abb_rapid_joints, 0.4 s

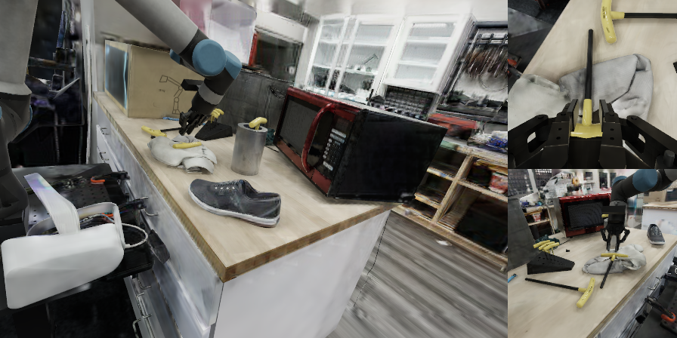R joints -192 -76 107 -102 -65 -129, 502 140 85, -19 47 -86, 92 39 1, 26. Camera 136 -660 325, 62 69 -37, 78 -60 19
MoveAbsJ [-191.6,-76.0,106.9,-102.4,-65.1,-129.0], vmax, fine, tool0;
g_MoveTo 25.6;

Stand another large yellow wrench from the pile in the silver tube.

MoveAbsJ [-191.5,-75.7,107.0,-102.3,-64.9,-128.8], vmax, fine, tool0;
g_MoveTo 25.7;
